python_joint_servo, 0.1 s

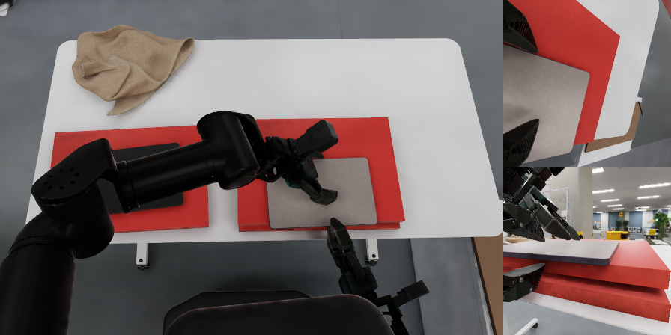R joints 17 -58 64 -123 -130 -51 34, 285 -184 71, 94 25 -23, -22 -6 -97, 37. L joints -63 13 -87 -81 60 36 -11, 404 -203 61, 5 -71 -70, -96 -22 16, 96. Camera 147 15 884, 33 -3 -95, -3 -100 2
right.servo_j([0.297, -1.016, 1.111, -2.155, -2.272, -0.885, 0.600])
right.gripper.move(0.037)
left.servo_j([-1.097, 0.234, -1.525, -1.416, 1.048, 0.629, -0.187])
left.gripper.move(0.096)

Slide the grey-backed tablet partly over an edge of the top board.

right.gripper.move(0.038)
left.servo_j([-1.075, 0.254, -1.528, -1.480, 1.070, 0.653, -0.149])
